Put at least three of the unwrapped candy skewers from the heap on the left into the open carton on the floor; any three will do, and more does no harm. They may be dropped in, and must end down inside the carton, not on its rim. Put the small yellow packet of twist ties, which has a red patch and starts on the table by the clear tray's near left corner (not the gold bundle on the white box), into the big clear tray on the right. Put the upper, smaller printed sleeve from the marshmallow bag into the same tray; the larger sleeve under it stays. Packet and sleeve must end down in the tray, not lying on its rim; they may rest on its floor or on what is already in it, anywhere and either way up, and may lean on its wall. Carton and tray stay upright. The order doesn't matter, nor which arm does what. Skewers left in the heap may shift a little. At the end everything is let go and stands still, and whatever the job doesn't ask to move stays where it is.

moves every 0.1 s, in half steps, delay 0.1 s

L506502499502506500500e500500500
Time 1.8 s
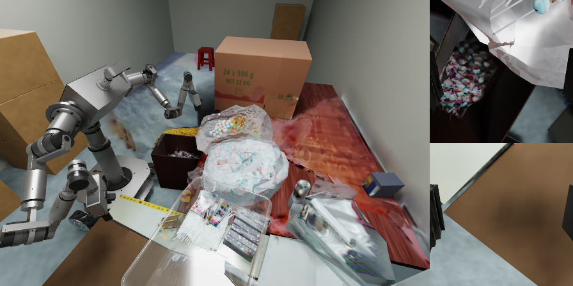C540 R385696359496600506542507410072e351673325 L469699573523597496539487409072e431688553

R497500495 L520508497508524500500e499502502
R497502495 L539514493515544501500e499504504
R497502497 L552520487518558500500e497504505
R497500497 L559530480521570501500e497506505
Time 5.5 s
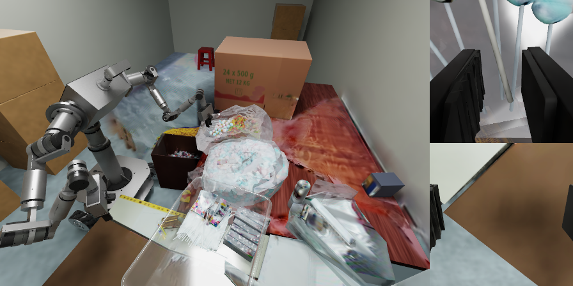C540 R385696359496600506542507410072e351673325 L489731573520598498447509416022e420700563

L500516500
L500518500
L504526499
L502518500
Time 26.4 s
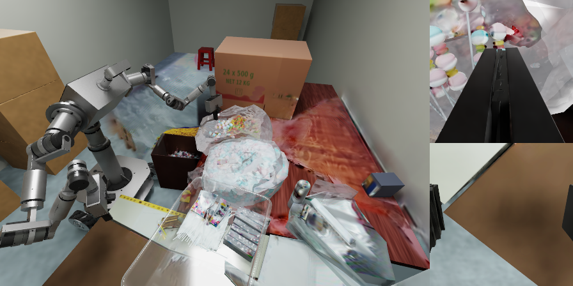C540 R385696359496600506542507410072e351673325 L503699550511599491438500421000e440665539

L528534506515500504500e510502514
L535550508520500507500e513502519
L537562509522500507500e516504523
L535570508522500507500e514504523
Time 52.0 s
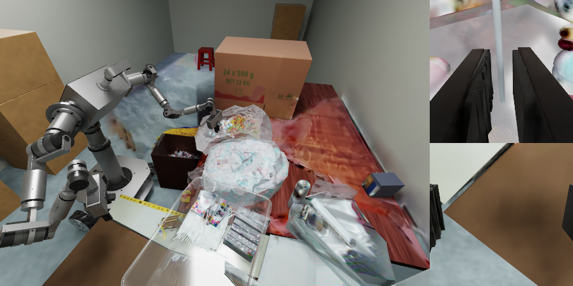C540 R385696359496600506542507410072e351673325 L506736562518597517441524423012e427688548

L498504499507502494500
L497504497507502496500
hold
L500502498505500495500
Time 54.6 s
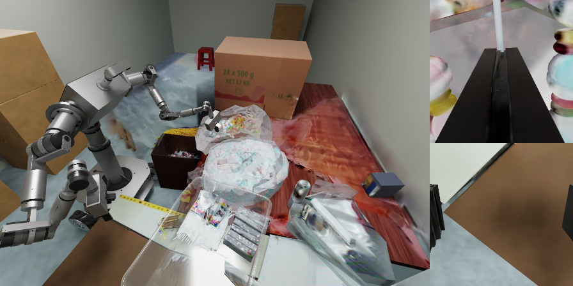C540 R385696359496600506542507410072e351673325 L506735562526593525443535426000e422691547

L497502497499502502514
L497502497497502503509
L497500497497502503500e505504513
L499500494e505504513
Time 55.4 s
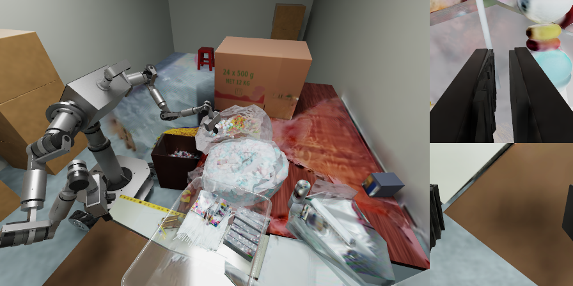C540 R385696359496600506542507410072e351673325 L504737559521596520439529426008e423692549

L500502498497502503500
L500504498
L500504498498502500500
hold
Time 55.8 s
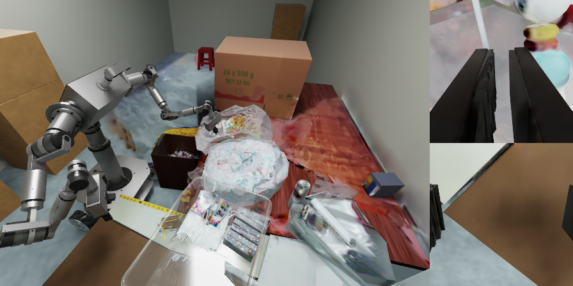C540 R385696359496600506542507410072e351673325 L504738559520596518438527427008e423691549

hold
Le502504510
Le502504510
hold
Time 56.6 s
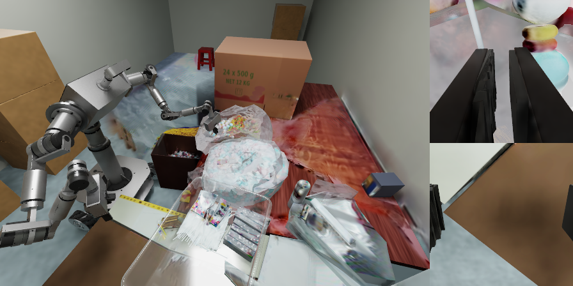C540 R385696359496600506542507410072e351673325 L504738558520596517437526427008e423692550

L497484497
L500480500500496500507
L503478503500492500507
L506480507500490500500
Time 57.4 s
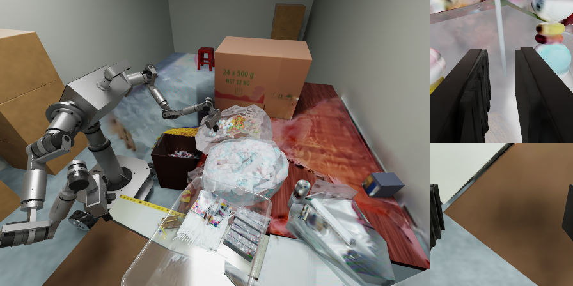C540 R385696359496600506542507410072e351673325 L504732559519596518442526423014e426689549

hold
L507500494496500501495
L514502490494500501495
L515502492
L511502495496498501500
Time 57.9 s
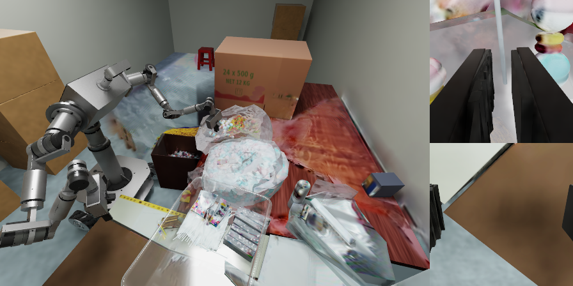C540 R385696359496600506542507410072e351673325 L506732558518597517442524422010e428688549

L511502495494498501500
L511500495
L509500494497500503500
L509500494
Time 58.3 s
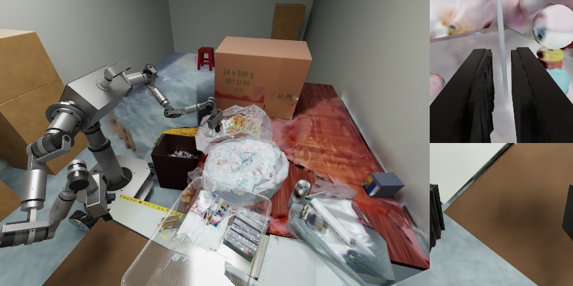C540 R385696359496600506542507410072e351673325 L508733557517598514443521421010e430686549

L509500496496500501500
L507502496
L507502496
L505500497498500500500
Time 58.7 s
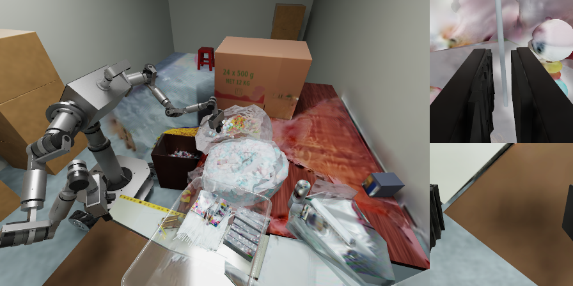C540 R385696359496600506542507410072e351673325 L510733556516598512442519420010e432685549

L505500497
L504500499498498500500
L503500497
L503500497
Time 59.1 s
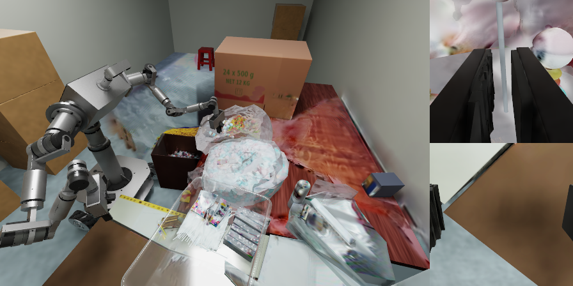C540 R385696359496600506542507410072e351673325 L511733556515598511443518420010e433684550

L504500499498500500500
L506500499
L505500497
L503500497498500500500
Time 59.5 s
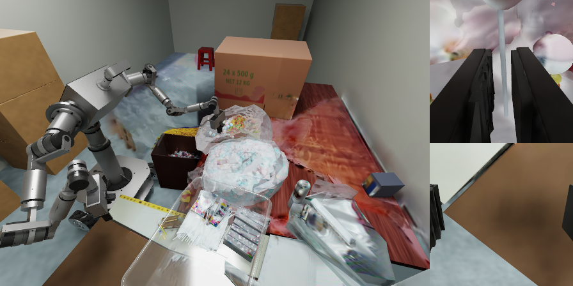C540 R385696359496600506542507410072e351673325 L512733555515598510443517420010e434683550

L504500499
L504500499498500500500
L503502497
L505502497498500500500
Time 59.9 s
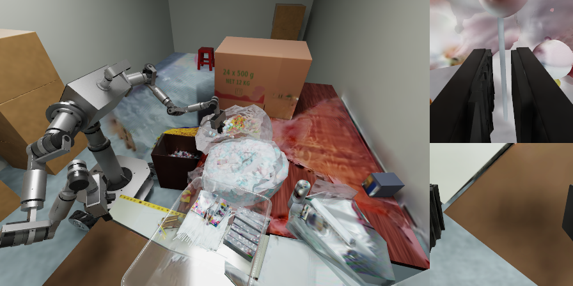C540 R385696359496600506542507410072e351673325 L512733555515599508443515419010e435682550

hold
hold
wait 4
L502502500
L502504500
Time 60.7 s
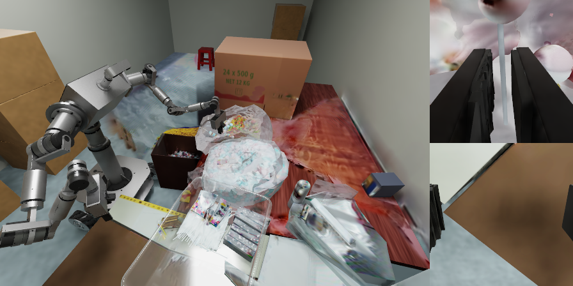C540 R385696359496600506542507410072e351673325 L513734554515599508443515419010e435682550

L502504500
L501506498
L500500500
L500500500
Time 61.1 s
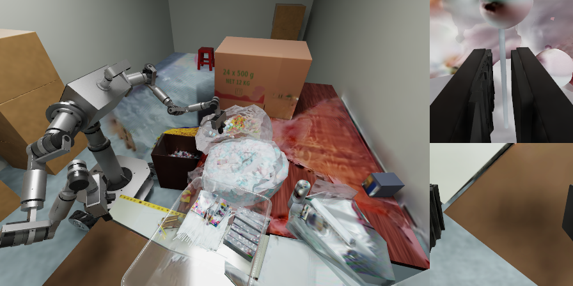C540 R385696359496600506542507410072e351673325 L514734554515599508443515419010e436682550

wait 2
L500502498
L497500497
L497500497
L497500497499500502500
L500502498
L502504500
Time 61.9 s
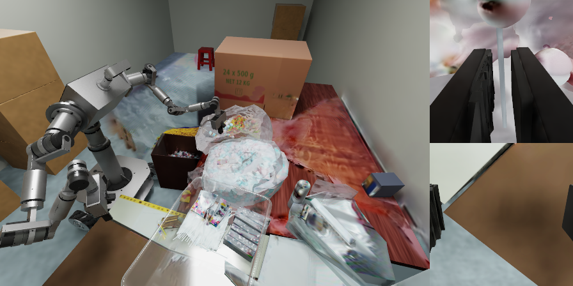C540 R385696359496600506542507410072e351673325 L513734554514599507443514419010e436682550

L500506498
L500506500
L500500500
L500500500
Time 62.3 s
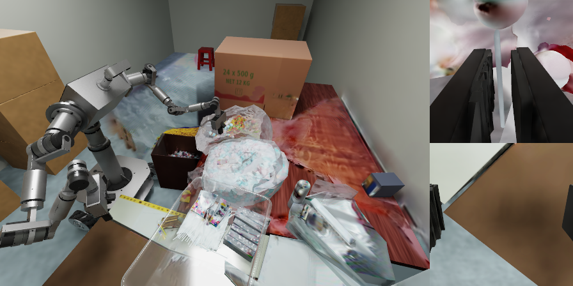C540 R385696359496600506542507410072e351673325 L513734554514599507443514419010e436682550

hold
L500500500
L498498500
L498496500
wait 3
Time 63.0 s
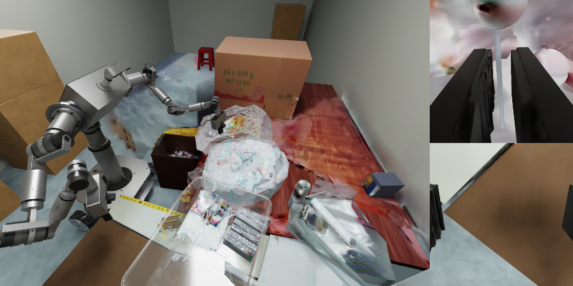C540 R385696359496600506542507410072e351673325 L513734554514599507443514419010e436681550

L500488498
L501476498
L507462496
L511452493
L516468488497502497511
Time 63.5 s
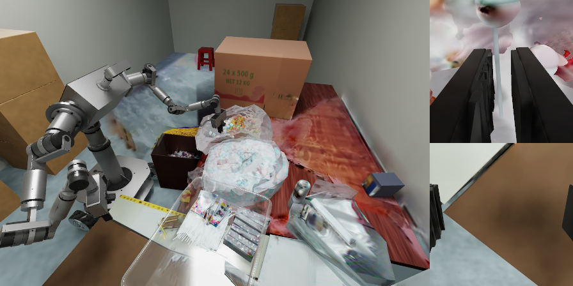C540 R385696359496600506542507410072e351673325 L513729553513599506443513419010e437679549

L521484485493502498511
L523490484491502498500
L523490484491504498500
L514494488494502499500
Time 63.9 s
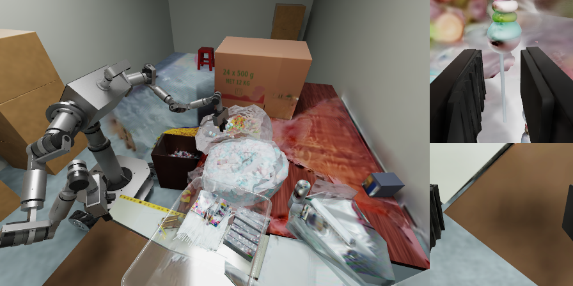C540 R385696359496600506542507410072e351673325 L518725550515599502442510419021e440675549

L516496488493502498509
L519498487493502498509
L518496488494502499500
L516496488494502499500
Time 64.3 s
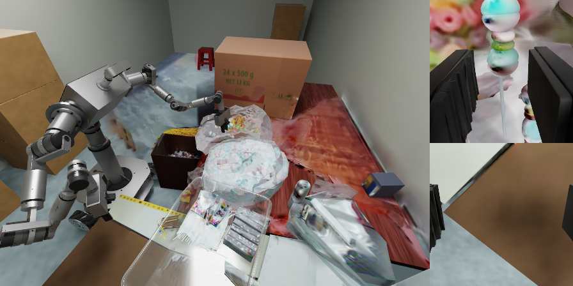C540 R385696359496600506542507410072e351673325 L521724547516599497440507420029e442673550

L514498488495502497500
L514498490495502497500
L511498493
L509498494496502501508
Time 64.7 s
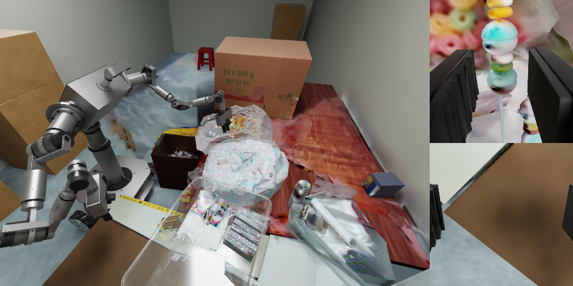C540 R385696359496600506542507410072e351673325 L524724545517598493439505421029e444672550

L508498492496502499508
L509498494
L509500494498500500500
L507500494496502501500
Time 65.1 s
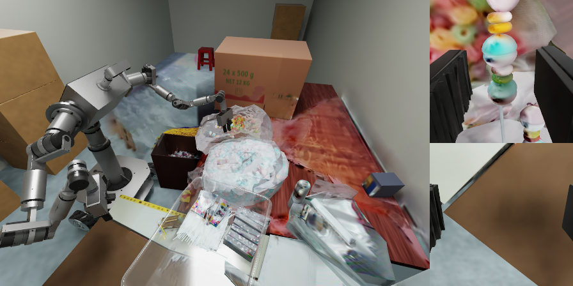C540 R385696359496600506542507410072e351673325 L526724543518598490439503421037e445670551

L507498494
L507498496
L505498497498500499500
L505500497
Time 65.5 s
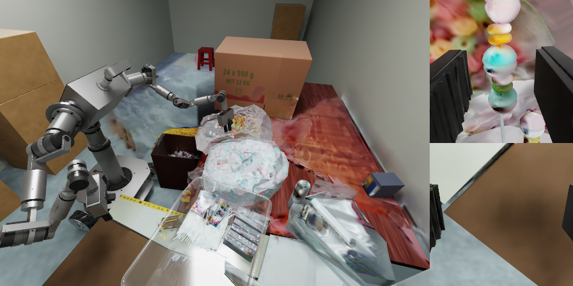C540 R385696359496600506542507410072e351673325 L527723542517598488438502422037e446669551

L505500497
L503498497498500499500
L503498497
L503500495
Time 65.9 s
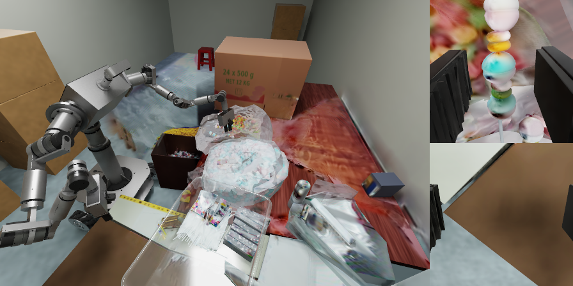C540 R385696359496600506542507410072e351673325 L528723541518597487438501422037e446668552

L503500497
L503500497498502500500
L505498497
L505498497
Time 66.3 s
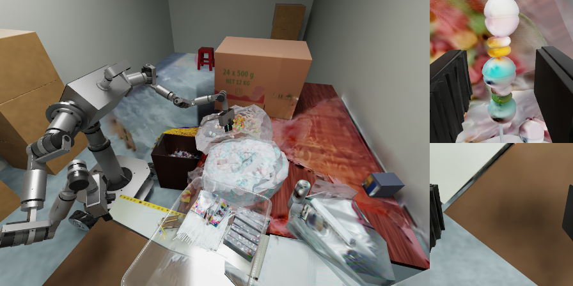C540 R385696359496600506542507410072e351673325 L529723541518597486437500422037e447668552

L503500497
L503500497498500499500
L503498497
hold
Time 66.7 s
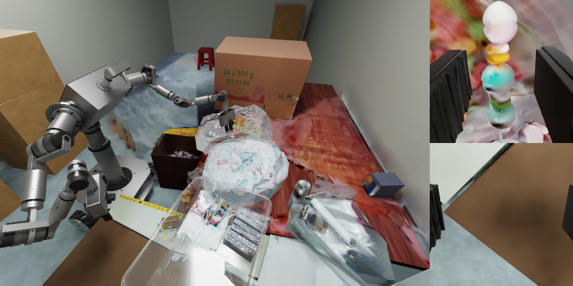C540 R385696359496600506542507410072e351673325 L530723540518597485437500422037e447667552

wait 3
L499502502
L499502502
L497504503
L497504503
L497502503
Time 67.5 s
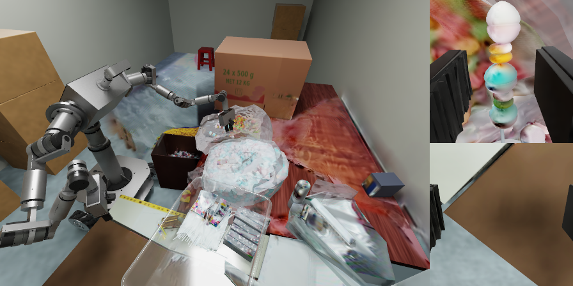C540 R385696359496600506542507410072e351673325 L530723541519597485437500422037e447668552

L497502503
L499502502
L497502503
L497504503
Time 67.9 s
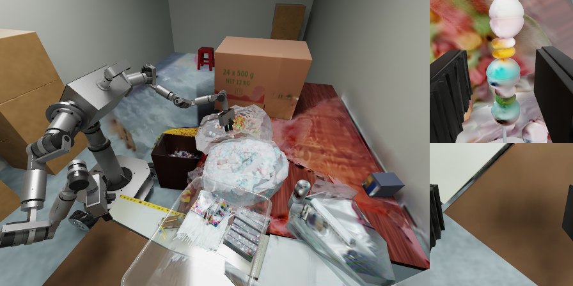C540 R385696359496600506542507410072e351673325 L529723542519597485438500422037e447669552

L497504503
L497502503
L497502503
L496504501
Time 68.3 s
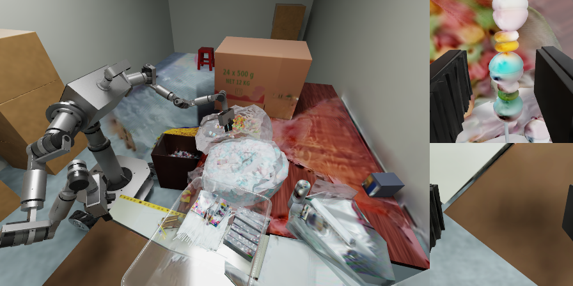C540 R385696359496600506542507410072e351673325 L529724543519597485438500422037e446670553

L498504500
L498504500
L499504502
L499504502
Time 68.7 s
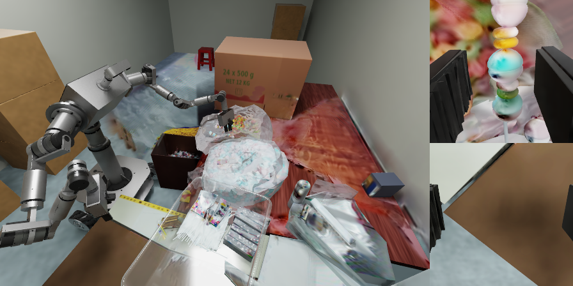C540 R385696359496600506542507410072e351673325 L528725543519597485438500422037e446670553

L498504500
L500504500
L500504500
L498504500
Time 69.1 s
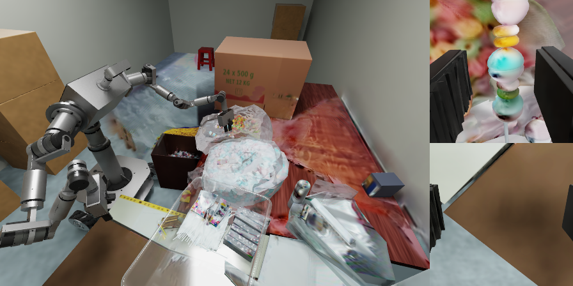C540 R385696359496600506542507410072e351673325 L528725543519597485438500422037e446671553

L498506500
L499506502
L498504500
L498504500
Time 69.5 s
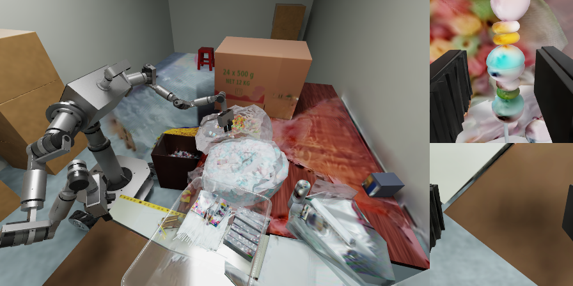C540 R385696359496600506542507410072e351673325 L528727544519597485438500422037e445671553

L498504500
L500504500
L502504500
L500504500
